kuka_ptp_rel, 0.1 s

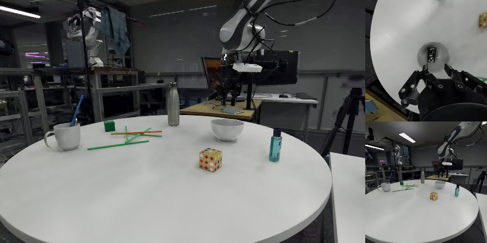R joints -19 16 -3 -117 4 134 -3, 552 -214 163, 0 1 -100, 36 93 1, 57. Camera 215 610 285, 57 -79 -23, -81 -58 0

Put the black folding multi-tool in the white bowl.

PTP_REL {A1 0.16, A2 -0.05, A3 -0.14, A4 -0.05, A5 0.05, A6 -0.01, A7 -0.02}
GRIP(56.8)
